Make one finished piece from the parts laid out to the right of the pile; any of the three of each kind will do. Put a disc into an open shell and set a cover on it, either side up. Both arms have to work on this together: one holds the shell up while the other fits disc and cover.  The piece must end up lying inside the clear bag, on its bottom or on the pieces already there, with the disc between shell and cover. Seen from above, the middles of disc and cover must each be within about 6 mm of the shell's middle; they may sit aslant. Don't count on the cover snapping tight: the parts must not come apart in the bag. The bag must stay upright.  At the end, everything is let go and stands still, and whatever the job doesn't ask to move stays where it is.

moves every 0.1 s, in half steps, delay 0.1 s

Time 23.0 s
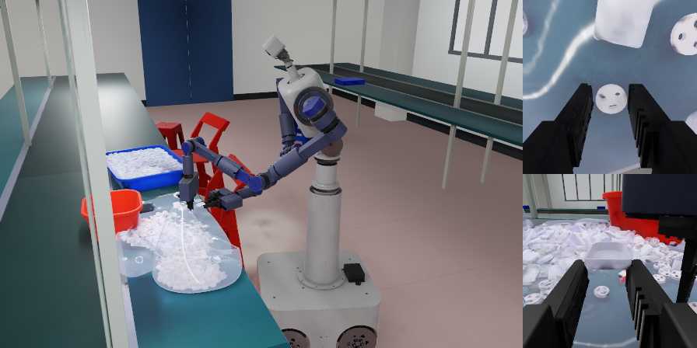C520 R434699709419500441441499581021e542672820 L419712723500600500516500599019e496666692 E500548

L500502500500500500490
L500500500500500500492
L500500500500500500494
L500500500500500500495
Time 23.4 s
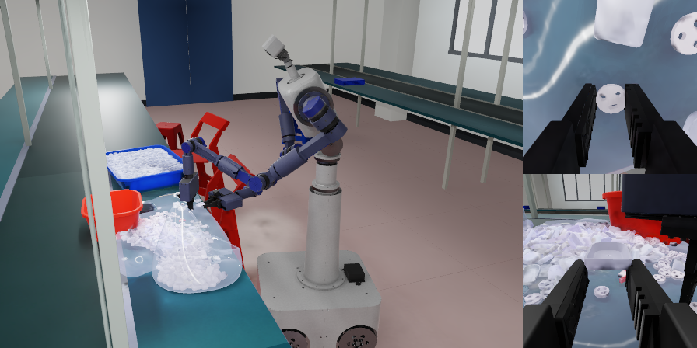C520 R434699709419500441441499581021e542672820 L419712723500600500516500599016e496666692 E500548

L500484500500500500504
L500470500
L502436500500516500500
L500402500500532500500
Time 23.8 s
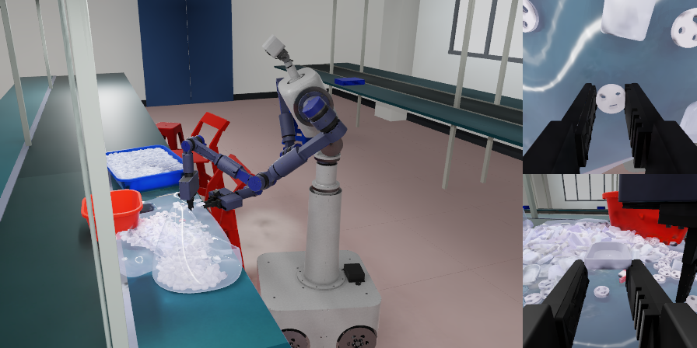C520 R434699709419500441441499581021e542672820 L420705722501600500521500598016e494665691 E500548

L511406487500546500500
L522418471500556502500
L537454452502564502500
L550486439500570500500
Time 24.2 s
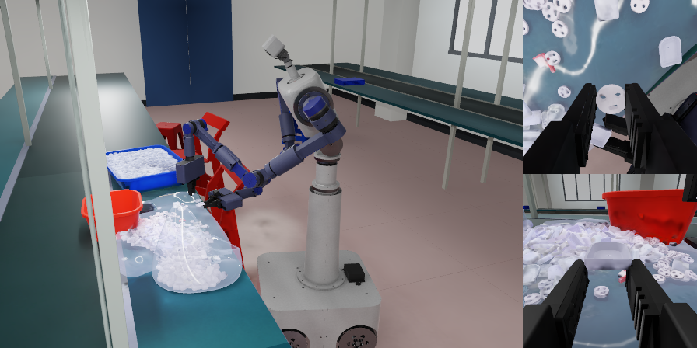C520 R434699710419500441441499581021e542672820 L423689718500600500554500584016e490662687 E500548

L543506449498552500500
L528516464500534500500e516514439
L515520481500518500500e509508454
L504522492
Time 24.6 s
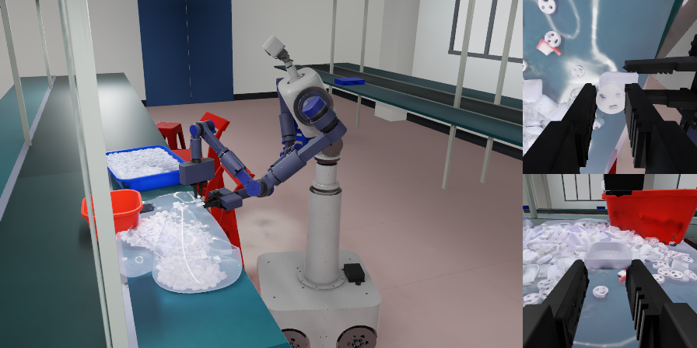C520 R434699710419500441441499581021e542672820 L430690709500600500580500560016e493666675 E500548

L502512498
hold
hold
hold
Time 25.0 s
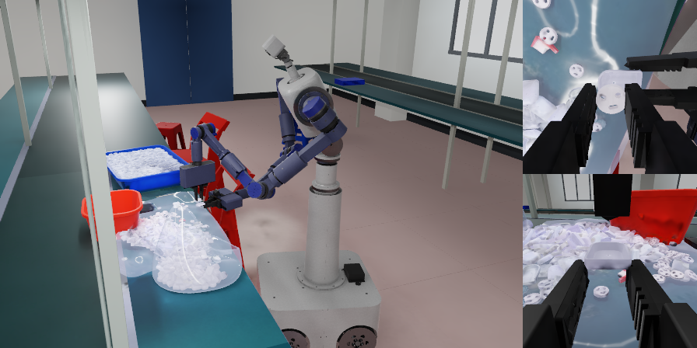C520 R434699710419500441441499581021e542672820 L431692708500600500581500559016e495667673 E500548

L504510500
L506520500
L504522500
L502518500
L500510500500500498514e499498484
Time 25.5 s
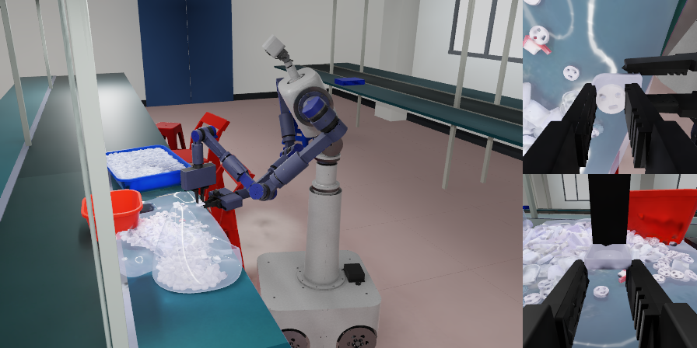C520 R434699710419500441441499581021e542672820 L432695709500600500581500559016e496668672 E500548

Le495496486
L500498498500500500496
L500498500500500500491
hold
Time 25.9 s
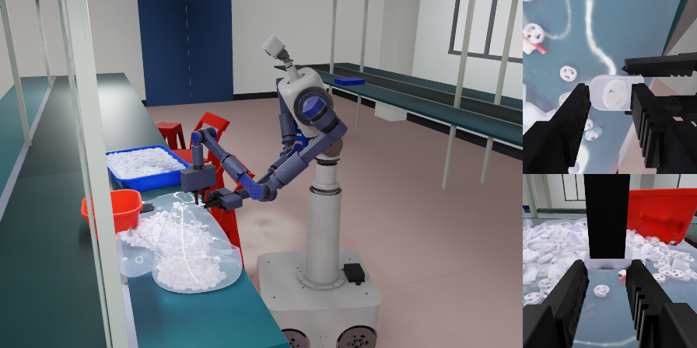C520 R434700710419500441441499581021e542672820 L432697708500600500581500558022e496668670 E500548

hold
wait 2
L500494500
L502488500
L500486500500500500494
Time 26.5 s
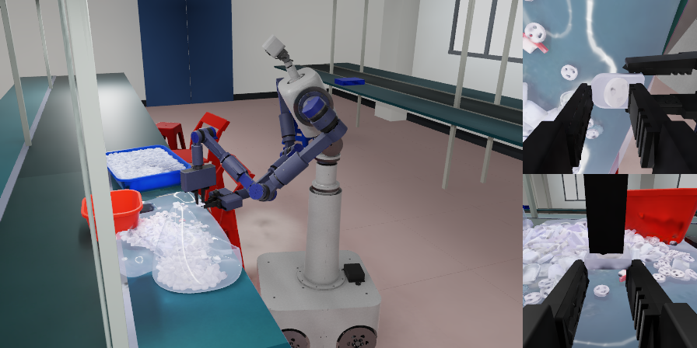C520 R434700710419500441441499581021e542672820 L432696708501600499581500559021e495667670 E500548

L500488500500500500494
L500494500500500500490e493494486
L500498500500500500491e495494484
L500498498500500500495
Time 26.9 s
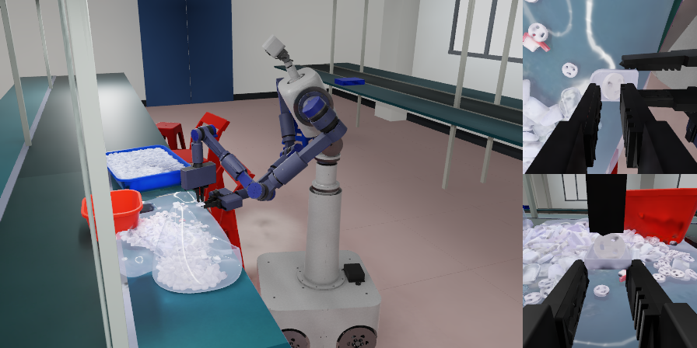C520 R434700710419500441441499581021e542672820 L432694708501600500581499559009e494666670 E500548

L500500500
hold
hold
hold
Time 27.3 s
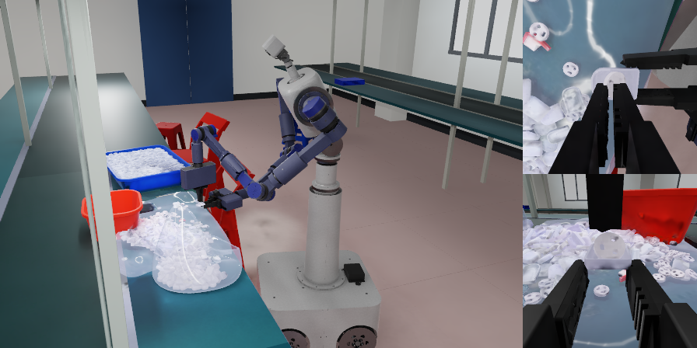C520 R434700710419500441441499581021e542672820 L432694708501600500581499559003e494666669 E500548

L504504504
L506510506
L502510500
L496510494
L494508494e498494476
L496508494e496492472
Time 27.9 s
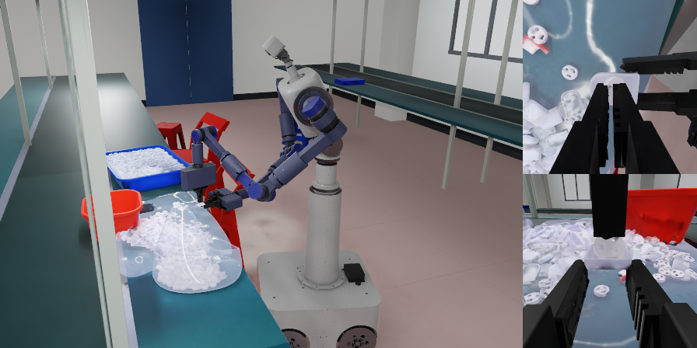C520 R434700710419500441441499581021e542672820 L432695708500600500581500559002e495666668 E500548

L498508494
L500510498
L500510500
L500510500
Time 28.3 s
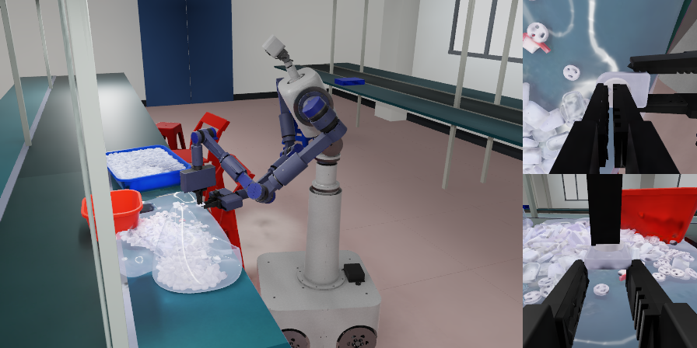C520 R434700710419500441441499581021e542672821 L431697708500600500581500559002e494666665 E500548

L500508500
Le499496488
Le499496488
hold
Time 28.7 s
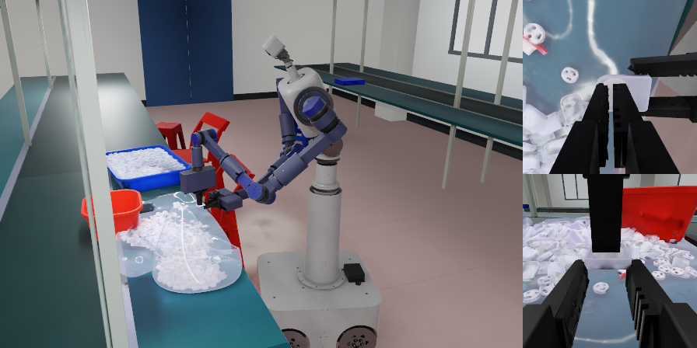C520 R434700710419501441441499581021e542672821 L431698708500600500581500558002e494666664 E500548

hold
hold
L500488500
L500476500
L485470513500508500534
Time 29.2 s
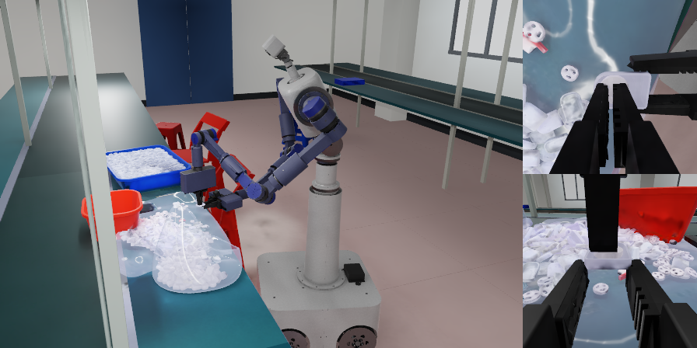C520 R434700710419500441441499581021e542672820 L432697707501600500581500559002e493664664 E500548

L468466526500514502534
L439482552500526502521e444446523
L415502571500538500505e435432540
L407504576500540500500
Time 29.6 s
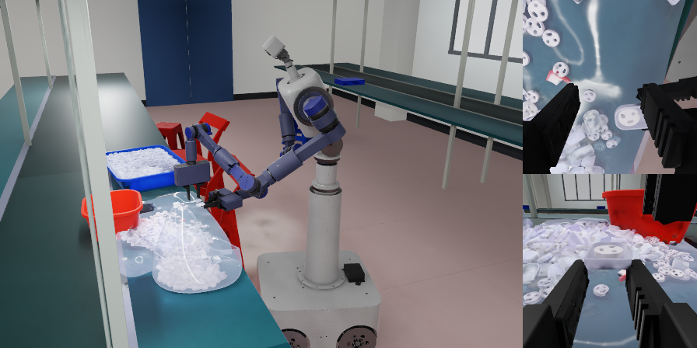C520 R434700710419500441441499581021e542672820 L422693715500600500589500545036e485656668 E500548

L407506578500538500500
L424518565500530502500
L443532546500522502500
L472544526500512500500
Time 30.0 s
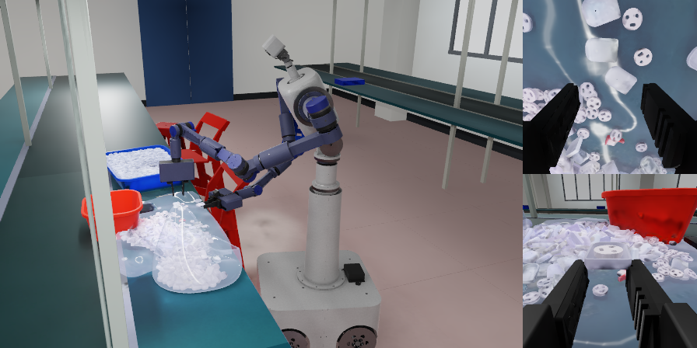C520 R434700710419500441441499581021e542672821 L404697730500600500598500520036e475643681 E500548

L491552509500502500500
L496538502
L500526500
L500512500
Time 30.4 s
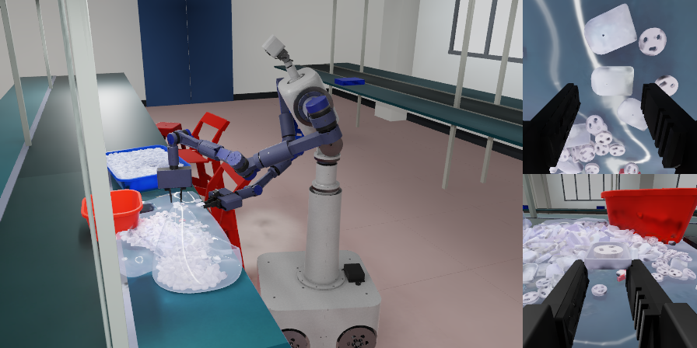C520 R434700710419500441441499581021e542672821 L402705732500600500599500516036e475642686 E500548

hold
hold
hold
L502508500
L502518500
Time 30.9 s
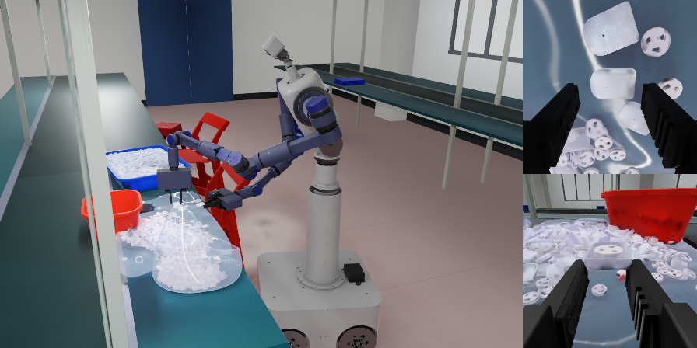C520 R434700710419500441441499581021e542672821 L402707732500600500599500516036e475643686 E500548

L502522500
L502522500
L502516500
L500514500
